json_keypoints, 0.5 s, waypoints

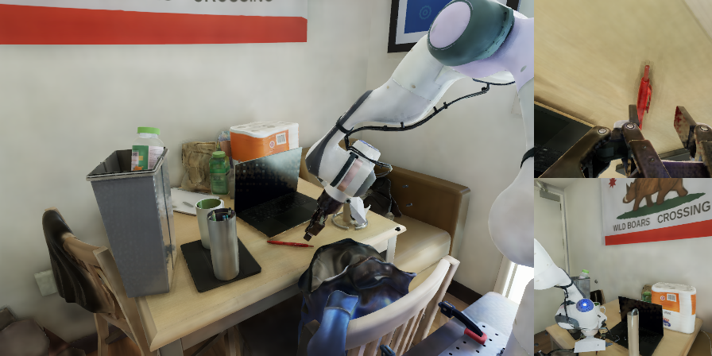R 617 -46 57, 34 35 -87, -71 71 0, 39. Camera -58 507 586, 80 -48 -36, -52 -85 -3
{"arm": {"points": [576.4, -87.7, 161.6, 638.0, -66.9, 56.5, 596.4, -25.4, 56.7]}}

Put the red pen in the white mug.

{"arm": {"points": [591.5, -87.8, 139.3, 654.8, -65.9, 35.5, 613.8, -24.6, 35.6]}}
